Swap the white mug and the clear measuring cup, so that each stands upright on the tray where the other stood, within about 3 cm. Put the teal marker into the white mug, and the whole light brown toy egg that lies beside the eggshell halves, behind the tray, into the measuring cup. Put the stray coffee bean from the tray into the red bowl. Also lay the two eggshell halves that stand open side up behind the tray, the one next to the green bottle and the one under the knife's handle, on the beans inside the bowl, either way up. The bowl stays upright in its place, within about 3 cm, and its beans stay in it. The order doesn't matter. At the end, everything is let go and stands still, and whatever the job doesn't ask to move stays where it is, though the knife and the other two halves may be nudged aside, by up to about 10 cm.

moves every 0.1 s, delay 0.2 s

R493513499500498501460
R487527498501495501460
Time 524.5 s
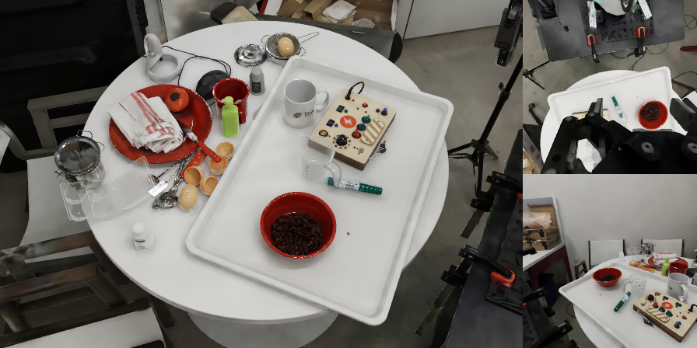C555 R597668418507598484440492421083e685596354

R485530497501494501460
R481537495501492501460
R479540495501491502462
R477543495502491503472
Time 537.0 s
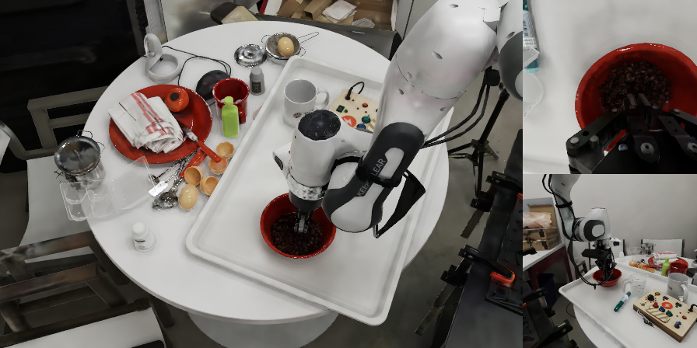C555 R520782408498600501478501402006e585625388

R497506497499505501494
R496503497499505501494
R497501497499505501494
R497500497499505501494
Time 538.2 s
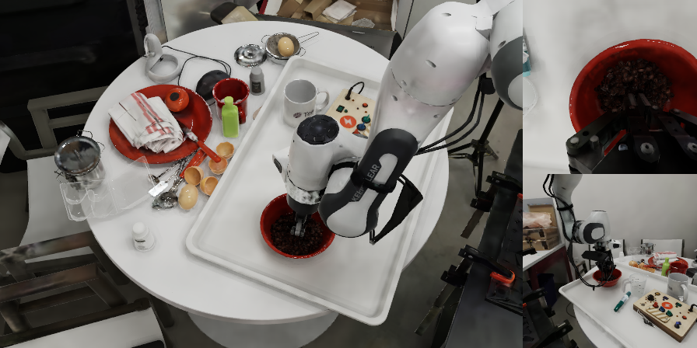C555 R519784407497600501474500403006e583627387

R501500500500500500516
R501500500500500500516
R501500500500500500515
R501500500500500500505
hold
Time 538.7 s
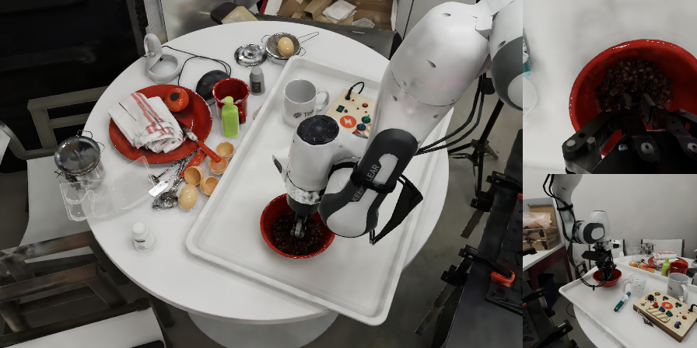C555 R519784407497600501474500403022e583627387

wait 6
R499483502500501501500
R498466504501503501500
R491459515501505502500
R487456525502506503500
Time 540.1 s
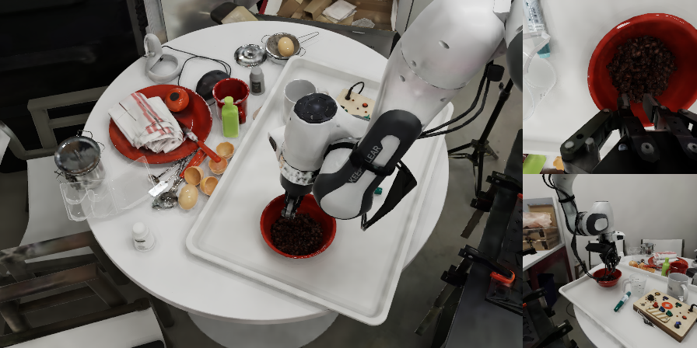C555 R513772415492600504468501405022e587622388

R481494531501505501500
R479500531501505502500
R476504532501505502500
R472506538501506502500
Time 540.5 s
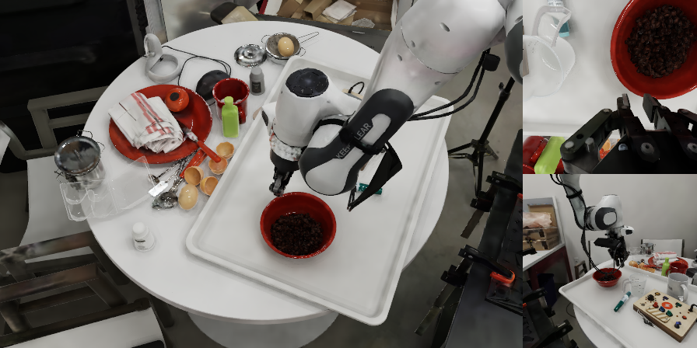C555 R507768425489599505462501407022e587622391

R478506531501505501500
R476507534501505502500
R475507535501505502500
R471506540501506502500
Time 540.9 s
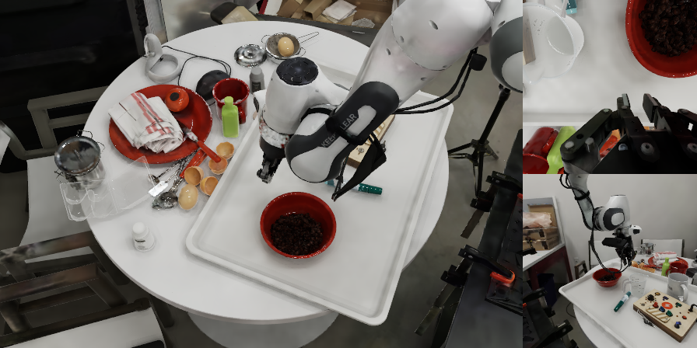C555 R501769434487599507457501410022e585627394

R477505532501505501500
R476506534501505502500
R474507535501505502500
R471508540501506503500
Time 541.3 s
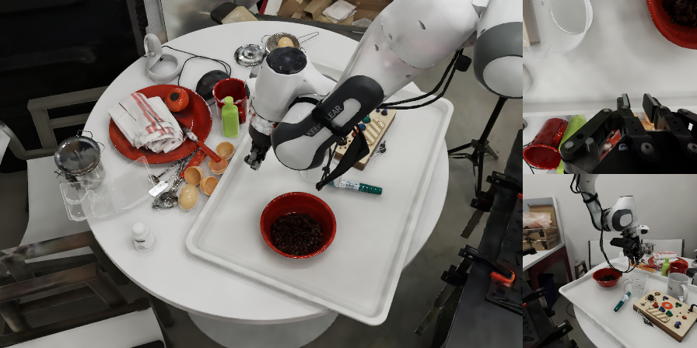C555 R495770444484598509453501412022e583632397

R477507533501505502500
R476509534501505502500
R477510533501505502500
R476510532502505502500
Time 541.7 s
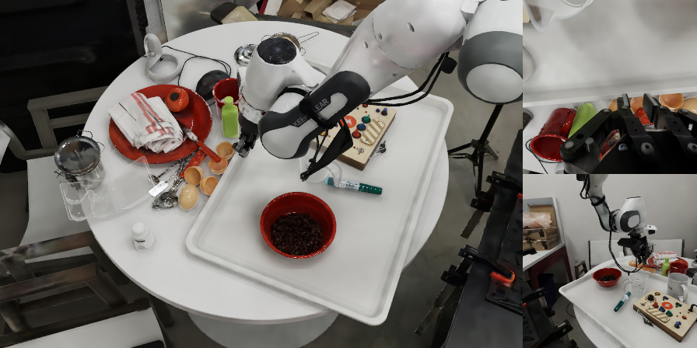C555 R489771453482598511448500415022e581639400

R478509531502504501500
R482508525501503501500
R485509521501503501500
R488510518
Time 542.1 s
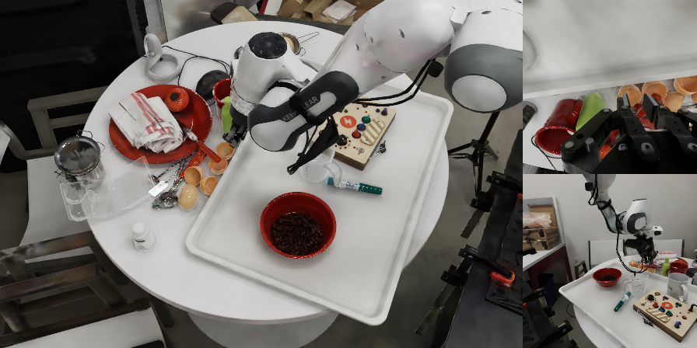C555 R484772460480597513445500417022e580645403

R490510515
R492510514500502500500
R492509513
R493508513501502500500
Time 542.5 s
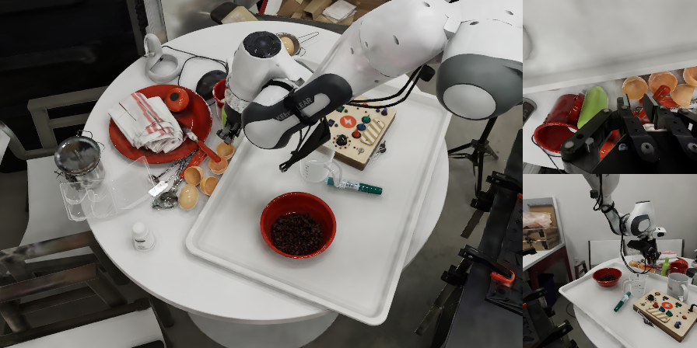C555 R481774463479597514443500418022e579650404

R493508513
R495507511501502500500
R497505509
R498503508
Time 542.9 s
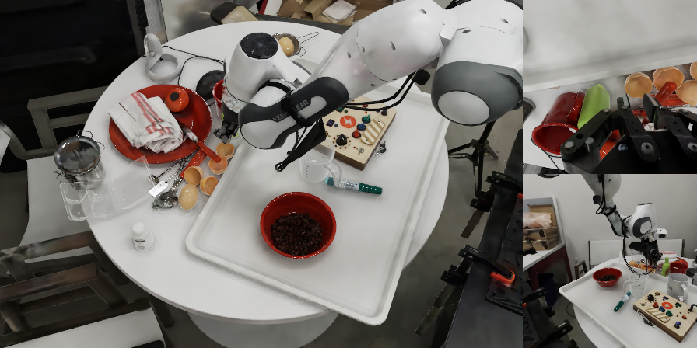C555 R479776466479597515442499419022e578654405

R499502507
R500501506
R500501506
R501501505
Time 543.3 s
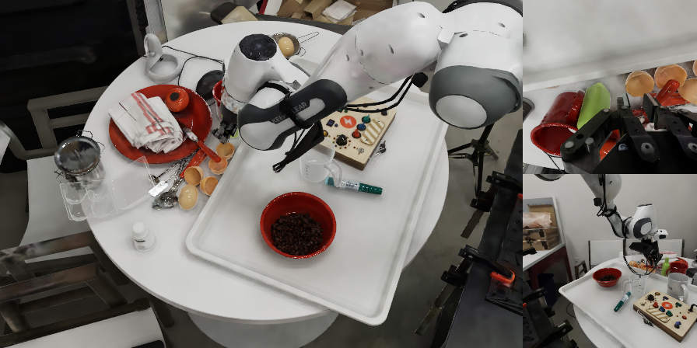C555 R478777466478596515441500419022e578656405

R500501503
hold
hold
hold
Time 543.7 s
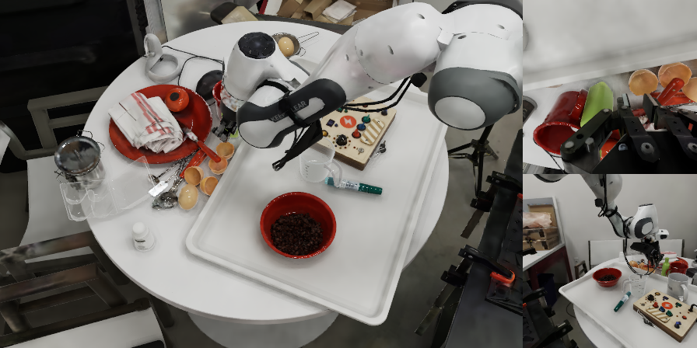C555 R478777468479597515441500419022e578657405

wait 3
R500508499
R500516499
R499521499
R499523499
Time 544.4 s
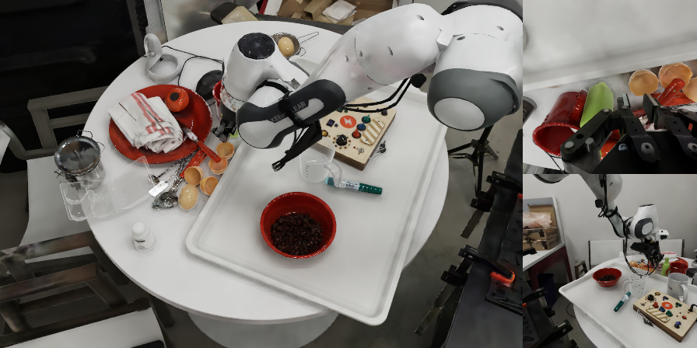C555 R478778468479597515441500419022e578658405

R498520500
R497517502
R497513503
R497512503
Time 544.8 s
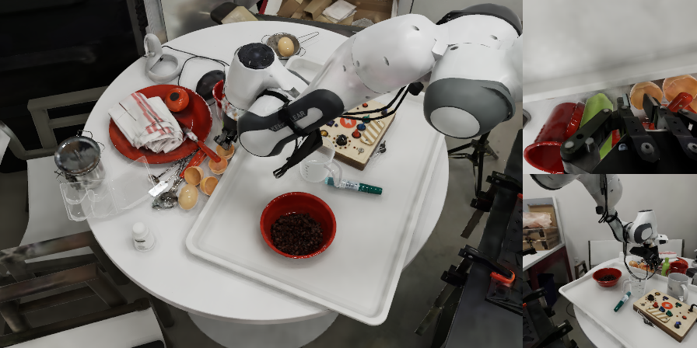C555 R479785467481597515441501419022e578662405

R497508503
R497505503
R497502502
R497500502
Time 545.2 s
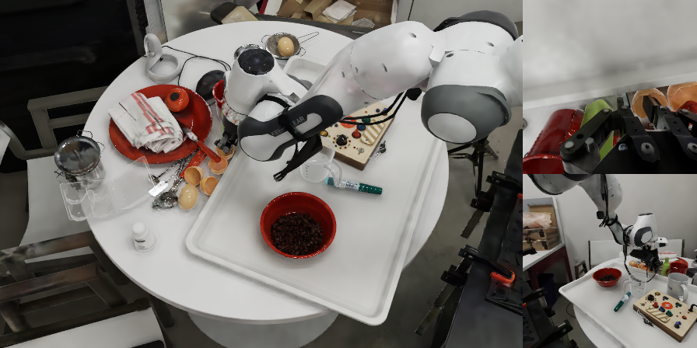C555 R479788467481597515441501419022e578665406

R497500502500500502478
R497500501500500502478
R498500501500500502482
R498501500500500501492
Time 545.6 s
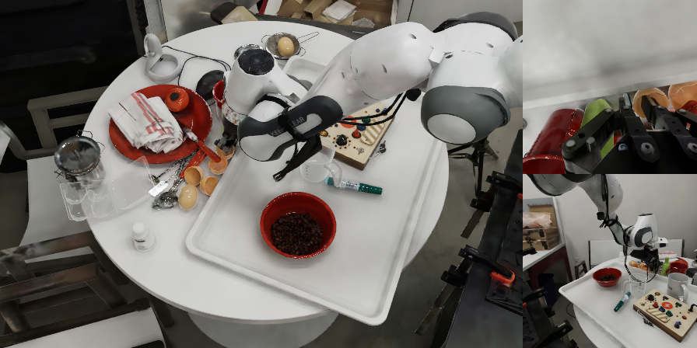C555 R479788468480597515441501419008e578666406

R499501499500500501494
R499501498500500500494
R500501498500500500494
hold
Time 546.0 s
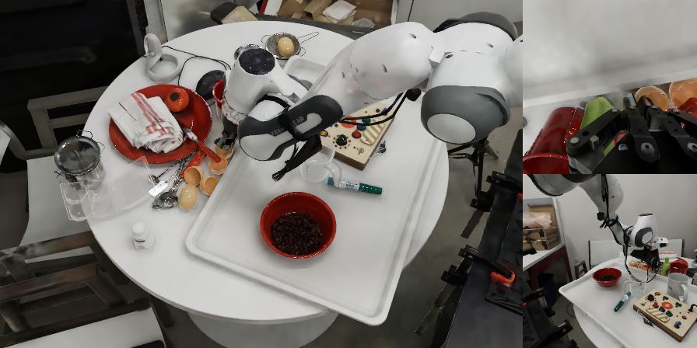C555 R478788468479597515441500419006e578666406

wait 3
R501488501
R501475504
R507460497500498500494
R513447489499497499494
R525450476499496498494
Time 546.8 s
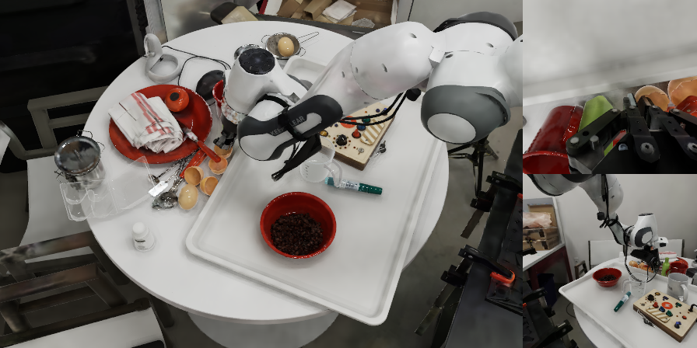C555 R478786468479596516441500419006e578664406

R535458464499494497494
R543468456499492496494
R539478463499493496494
R541481463500493496494
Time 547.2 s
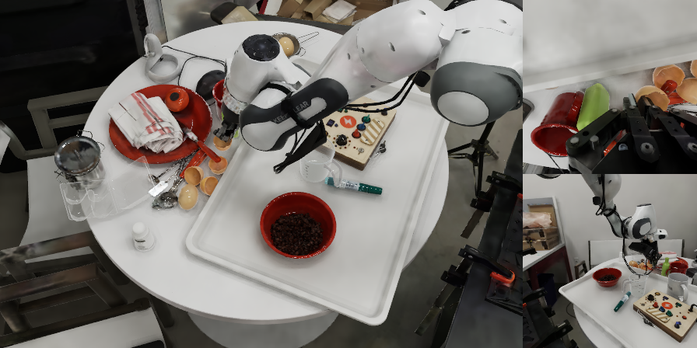C555 R480775463477596514442498419006e579652404

R542481464500493496494
R544480461500492496494
R537481469501493497494
R538479467501493497494
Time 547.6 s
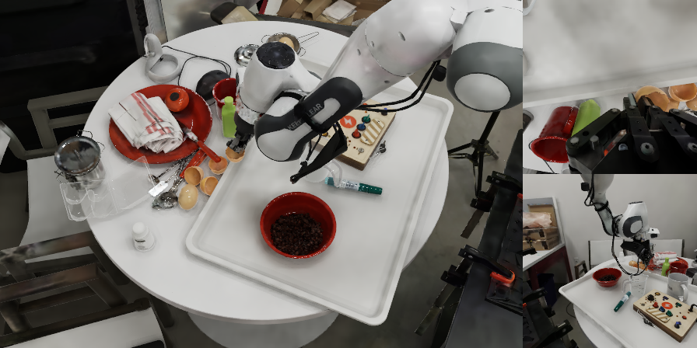C555 R487774454478597512445498417006e580642401

R539479466501492497494
R542479461501491497494
R535481470501492498494
R536480469501492498494
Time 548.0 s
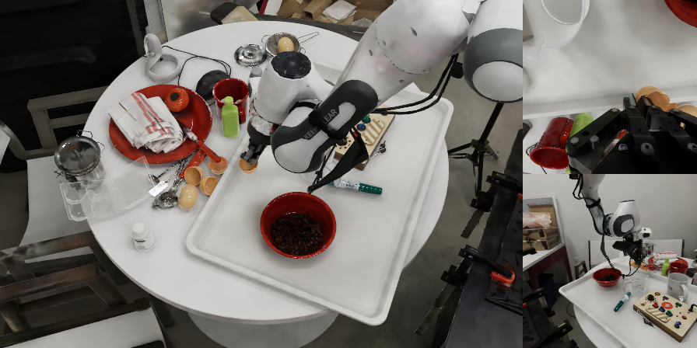C555 R495772444479597511448499414006e583633398

R538480467501492498494
R541479463501492497494
R534481470501493498494
R535481469501492498494
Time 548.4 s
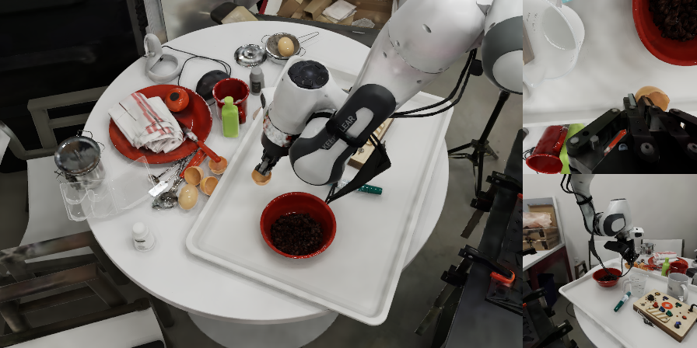C555 R502771436479597510451499413006e585627395

R536482467501492498494
R540484464501492498494
R533485471501493498494
R533489470501492498494
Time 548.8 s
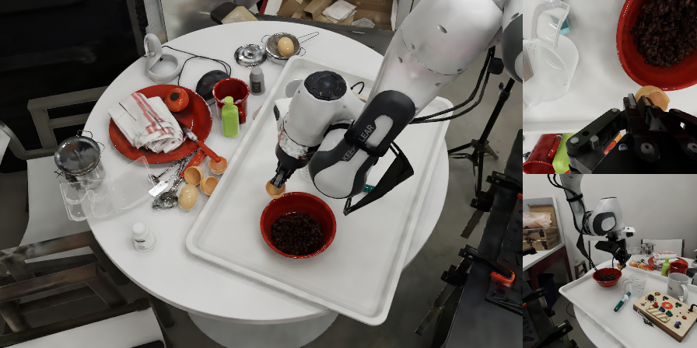C555 R510769425480598509456499410006e588621391

R534494469500492499494
R535498467500492499494
R530497474501493499494
R524502481501493499494
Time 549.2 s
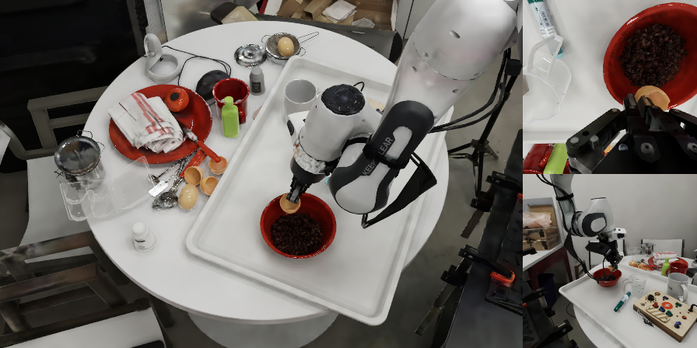C555 R517770416481598507459499409006e589618389

R518506487501493499494
R514509491501493499494
R512511493501494499494
R509512495501494499494
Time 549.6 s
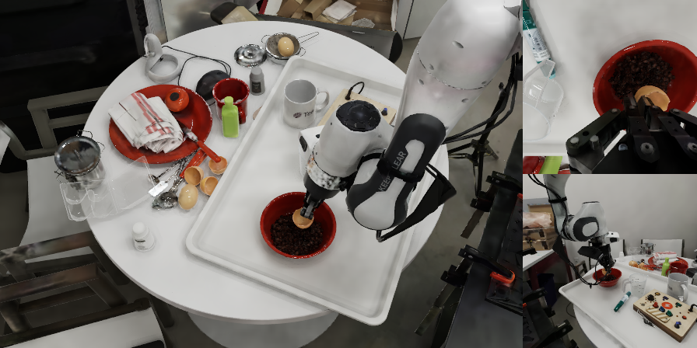C555 R522774411482598506462499407006e589619388

R507507497501495500494
R504505499501495500494
R503504501501495500494
R502505502501495500494
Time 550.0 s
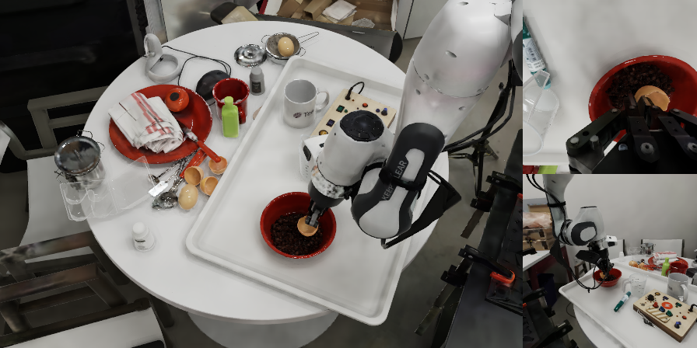C555 R524778409482598506463499407006e587621388

R501506502501496500494
R500507502501496500494
R499506502501496500494
R498503503501496501494
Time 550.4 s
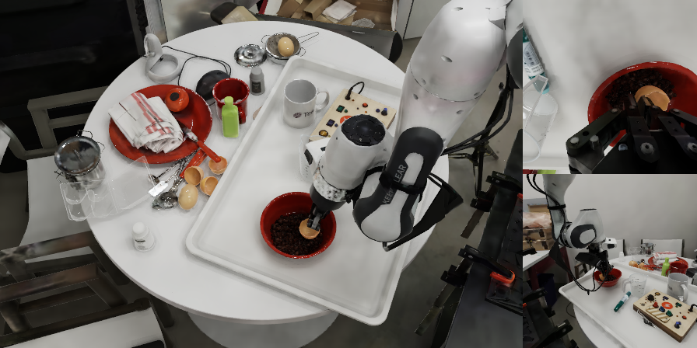C555 R525780409483598506464499407006e586622388

R498501502501496500494
R499501502501496500494
R499501502501496500494
R499501502501496500494
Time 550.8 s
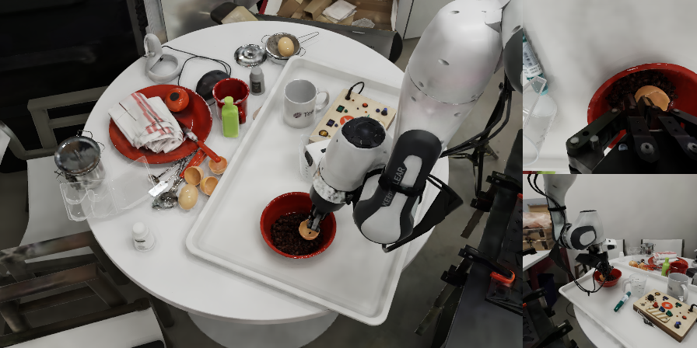C555 R525781409482598506464499407006e586623388

R500501502500497500494
R500501503
R501501502
R501501502
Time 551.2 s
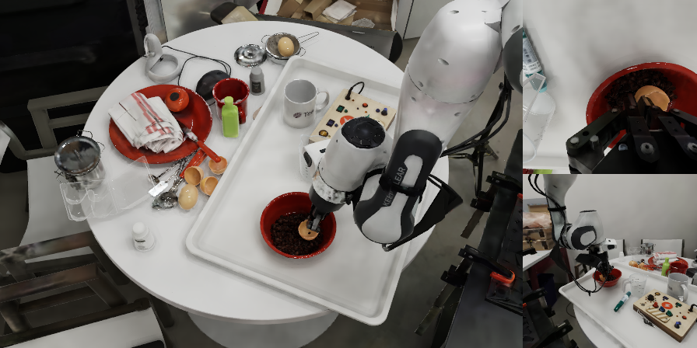C555 R525781409482598506467500406006e586623389

R500501500
hold
hold
hold
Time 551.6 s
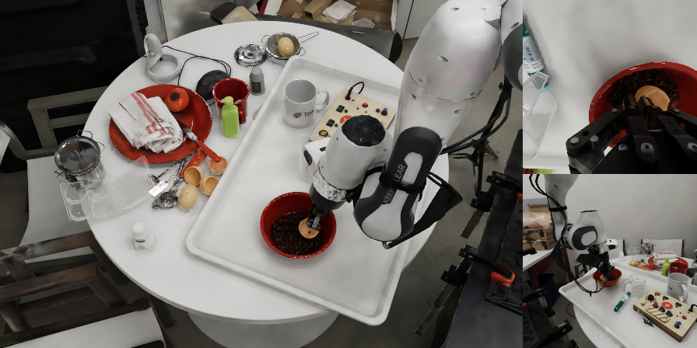C555 R525781409482598506467500406006e586623390

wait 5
R501500499500500500514
R501500499500500500513
R501500499500500500512
R499498500
R498495501
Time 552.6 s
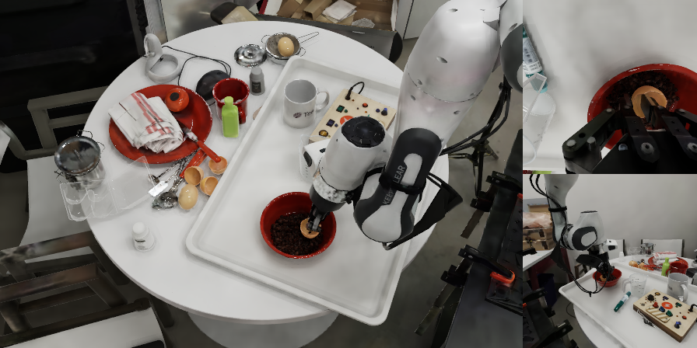C555 R525782409482598506467499406017e586624390

R498495501
R499495501
R501496501
R501496500
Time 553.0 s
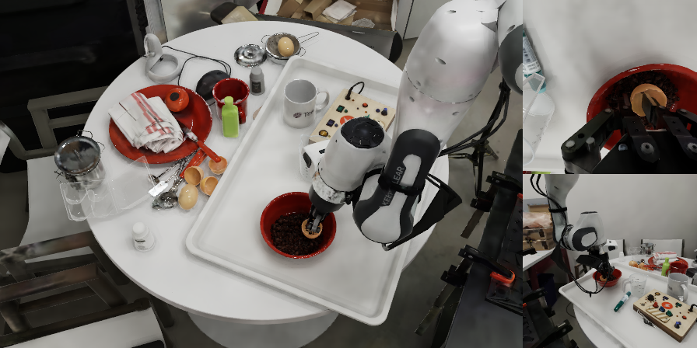C555 R525782409482598506467499405019e585624390

R502496500
R502496500
R501482501
R501467502500501499500
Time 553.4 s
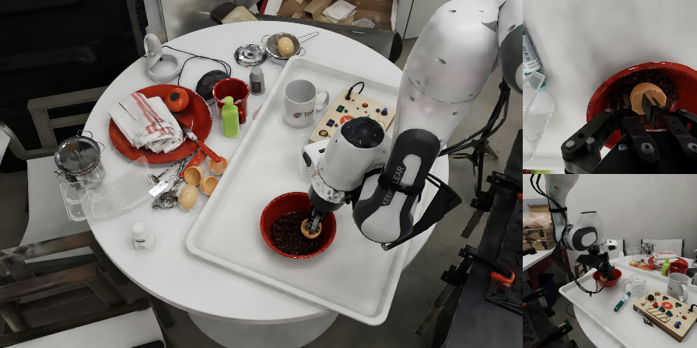C555 R524781409482598506467499405019e586624390

R493465512500503499500
R487468521500505499500
R482475527500506498500
R477487531500507498500
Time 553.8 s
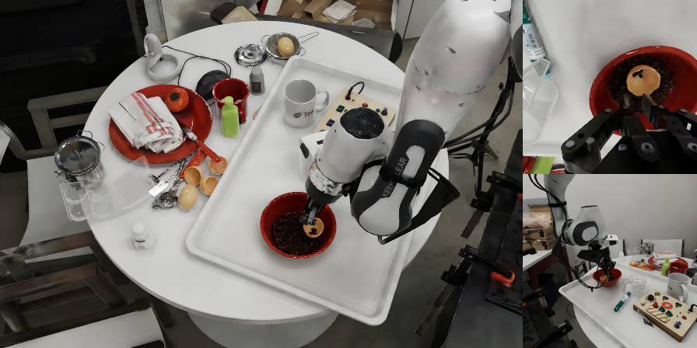C555 R521773412479598507466499406019e589620389

R472496534500507499500
R469503534500508499500
R467509535499508499500
R465514536499508499500
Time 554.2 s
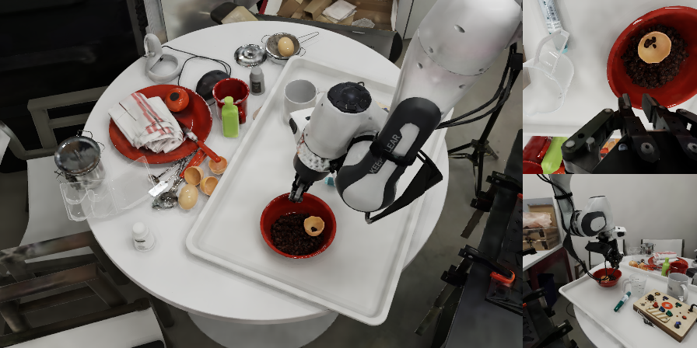C555 R514767422479597509462500407019e590618391

R464517536499508499500
R463518536499509499500
R462519536500509499500
R461519535500509499500
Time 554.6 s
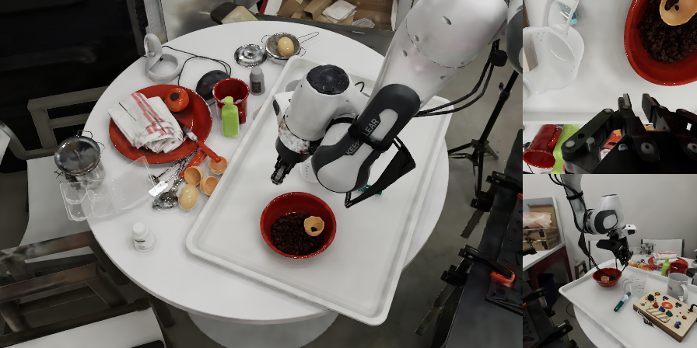C555 R506767431479597510458500409019e588622394

R460519535499509499500
R460520535499509500500
R461520535499509500500
R462522534499508500500
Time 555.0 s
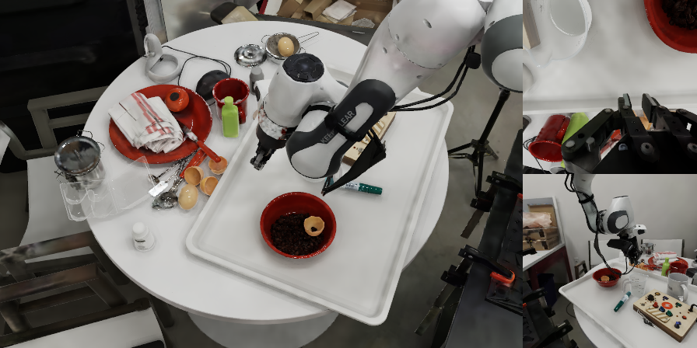C555 R496768442479597512452501412019e585629397

R465523531499508500500
R468522526499507500500
R472522521499507500500
R477520515499506499500
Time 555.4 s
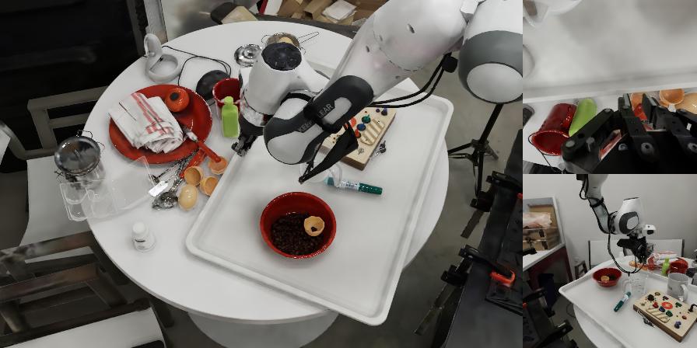C555 R487771454478597514447501415019e581639400

R481520511499505499500
R485520508498505499500
R488520506498504499500
R490520505498504499500
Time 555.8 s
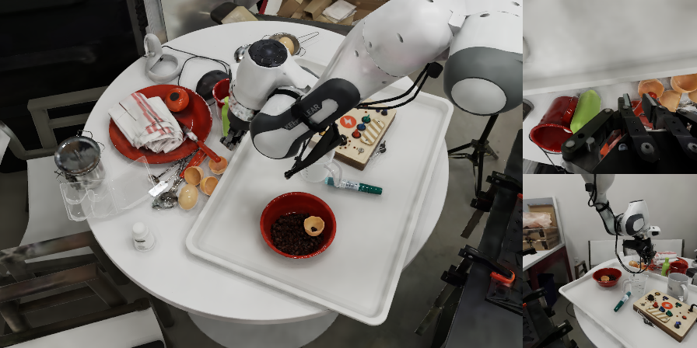C555 R482773458478596515445501416019e579645402

R491519504498504499500
R491519503498504499500
R491518503498504499500
R493516501498504499500
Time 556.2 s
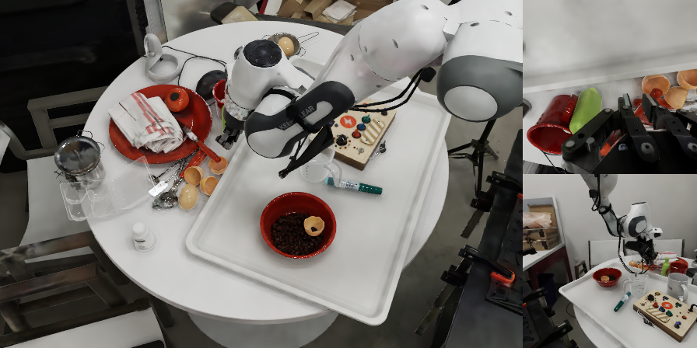C555 R480775460478596516444501417019e579650403

R495515499499504499500
R497513498499503499500
R498512497498503499500
R498511496498503499500
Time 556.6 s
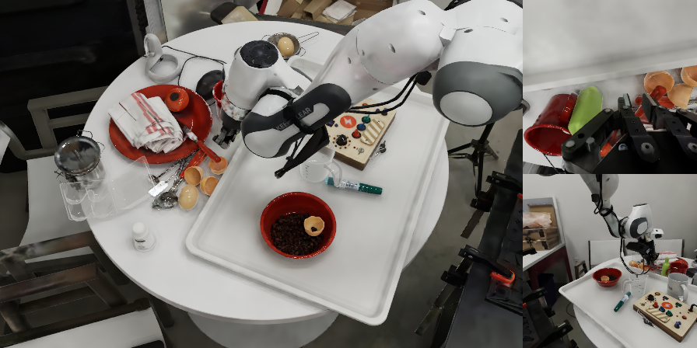C555 R478777462478596516443500418019e578653403

R498511496498503499500
R499510497
R499508497
R499504498
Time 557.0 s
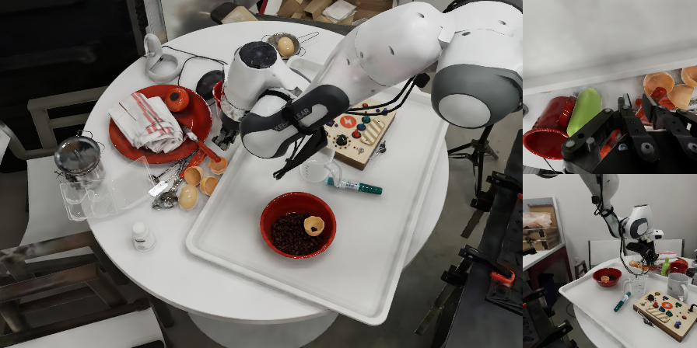C555 R478778461478597515442499419019e578654403

hold
hold
R501498501
R501498501
